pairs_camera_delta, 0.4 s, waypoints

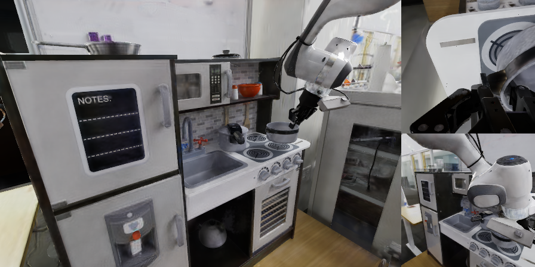R 400 -37 830, -15 73 67, -91 17 -39, 24. Camera 331, -4 -95 -31

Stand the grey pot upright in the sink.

position x=-62 y=-51 z=-89 rotation rx=-0.7 ry=+0.7 rz=+2.0 grip=-24
